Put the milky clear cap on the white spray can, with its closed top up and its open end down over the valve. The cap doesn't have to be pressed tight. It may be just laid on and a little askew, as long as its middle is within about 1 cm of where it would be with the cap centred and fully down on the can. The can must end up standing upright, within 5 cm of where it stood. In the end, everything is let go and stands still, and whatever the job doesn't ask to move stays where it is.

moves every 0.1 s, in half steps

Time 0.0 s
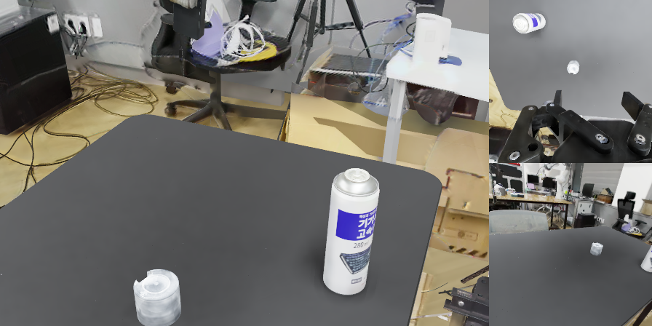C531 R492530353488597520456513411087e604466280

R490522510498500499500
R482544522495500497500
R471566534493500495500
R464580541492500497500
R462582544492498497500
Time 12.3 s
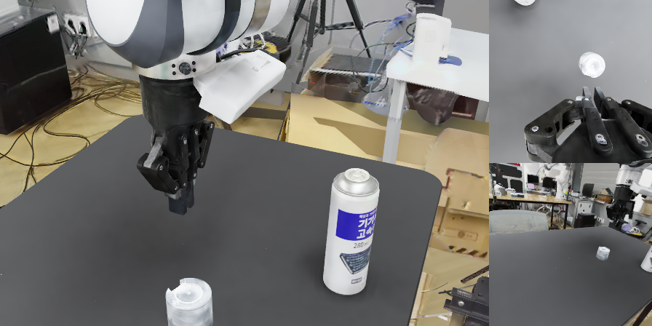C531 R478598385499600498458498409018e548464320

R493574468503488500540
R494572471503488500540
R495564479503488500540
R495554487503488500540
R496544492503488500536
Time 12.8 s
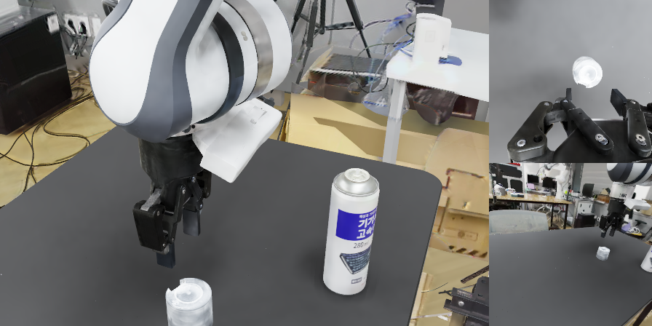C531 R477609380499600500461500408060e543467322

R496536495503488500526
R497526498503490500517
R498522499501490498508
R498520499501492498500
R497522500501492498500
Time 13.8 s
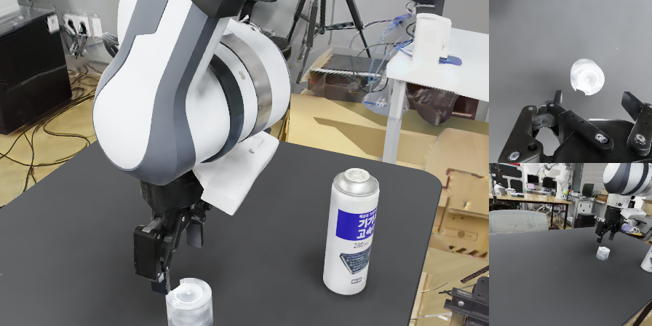C531 R476617379499600501464501407087e538470324

R499504502500494500500
R499504502498494499500
R499504502498494499500
hold
R500502503
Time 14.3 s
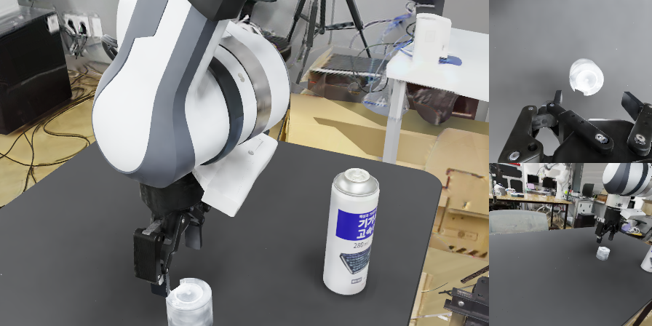C531 R476618378499600501465501406087e538470324

R501500506
R501500506
R499500504
hold
hold
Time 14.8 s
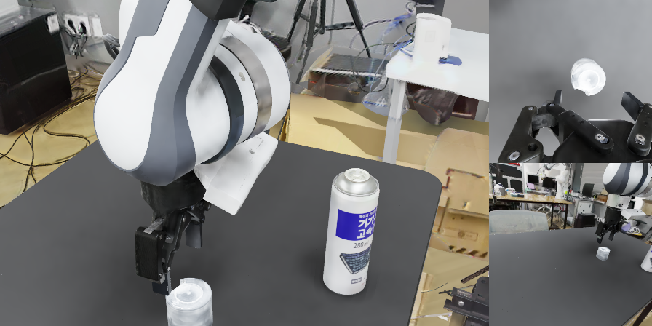C531 R476618379499600501466501406087e538470325

hold
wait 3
R506518495
R511538491
R511536491
R507544493
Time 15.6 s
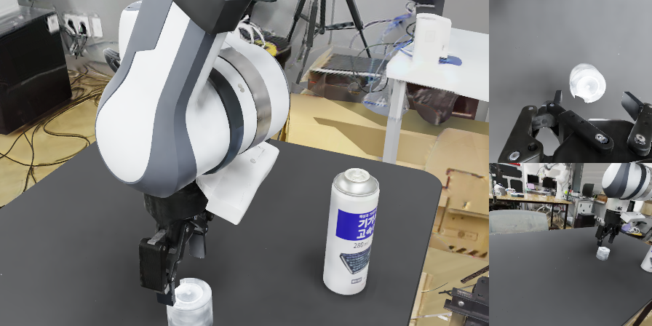C531 R478622378502600499467500406087e536471326

R501542498
R499542502
R498532503
R495528504
R494524505
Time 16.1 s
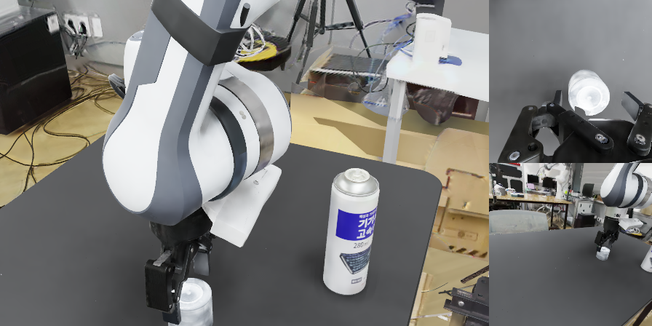C531 R479628377502600499467500406087e533474329

R492522504502500504500
R494520505
R494518505
R493520507
R493516507
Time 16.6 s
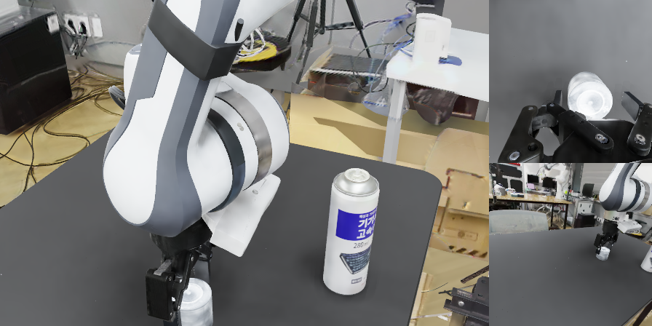C531 R479631377503600499467500406087e531476330

R493514507
R494510505
R494506505
R494504505502500504460
R494502505502500504460
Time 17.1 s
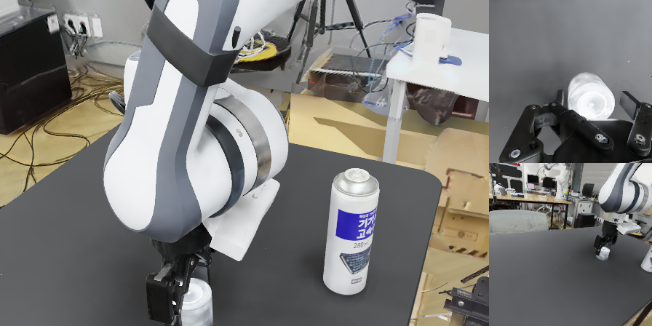C531 R479633377503600499467500406078e530477331

R494502505502500504460
R495502504502500504460
R496502502500500503460
R498502499500500503460
R501504498499500502460
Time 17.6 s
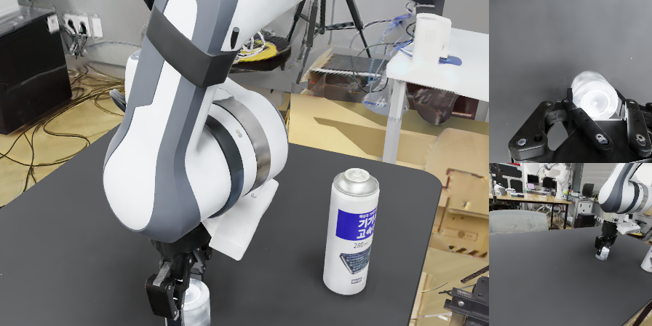C531 R478632378501600500467500405058e530477331

R502504497500500500460
R502504497
R502504497
R502504497
R502504497
R502504497
R502504497
R502504497
R502504497
R502504497
R502502497
R502502497
R502502497
R502502497
R502502497
R502502497
R502502497
R502502497
R504476498
R504450498
R510406500
R518364503
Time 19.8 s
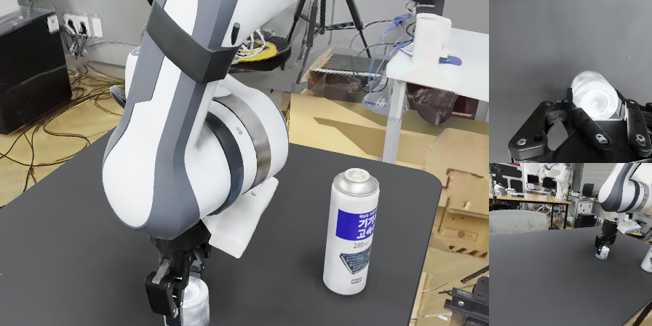C531 R478630378501600500468500405058e532476330

R533328509
R533352506
R545348505
R561350507
R576342514
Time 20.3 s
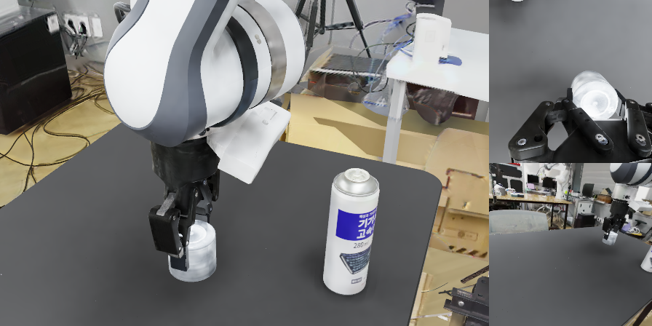C531 R481608380500600500467500406058e546465321

R564372513
R578372518
R591374520
R612370528
R593396522
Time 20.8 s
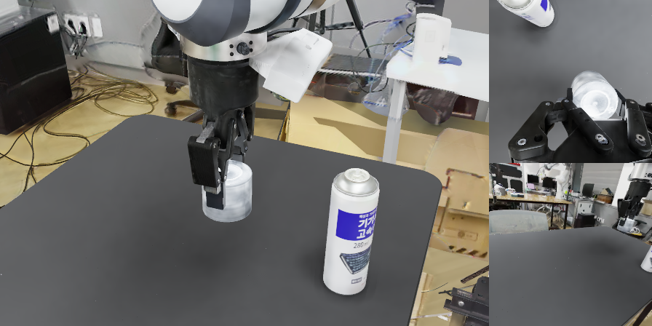C531 R491591384501600499467499406058e559460313

R601396523
R601412520
R608420525
R611426527
R586440517
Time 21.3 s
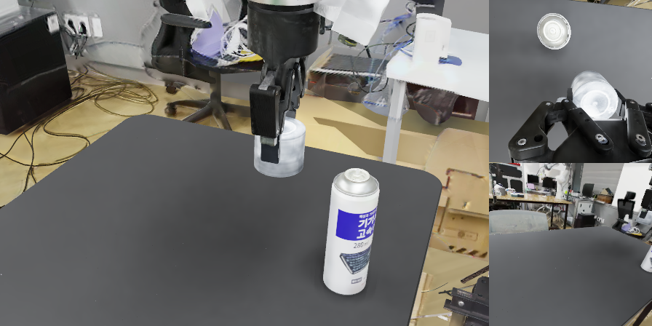C531 R508579391500600499467499406058e571458307

R587452515
R589462516
R594468520
R574470513
R566476510
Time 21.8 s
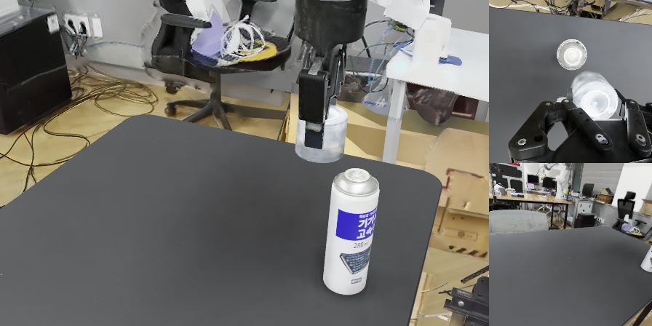C531 R520577395500600499467499406058e575457305

R559482507
R556484508
R553484508
R545482510
R540482509
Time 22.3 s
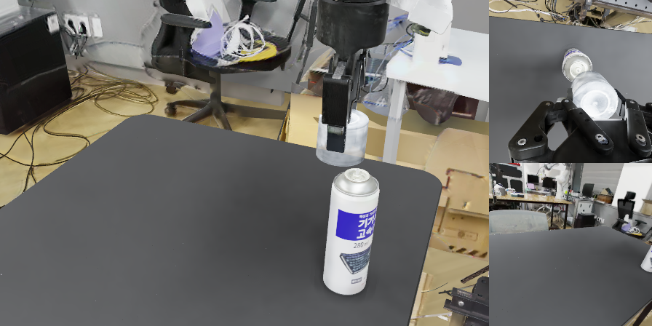C531 R526579395501600498467498406058e576457305

R535484510
R534486512
R532488513
R531490515
R527488514
